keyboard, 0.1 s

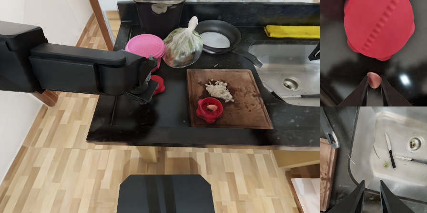R 463 291 341, -6 96 28, 98 0 21, 24. L -61 405 262, 5 99 9, 90 -1 -43, 20. Base. Camera 418, -1 86 50, 100 1 0

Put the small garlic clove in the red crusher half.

L> r2 x4
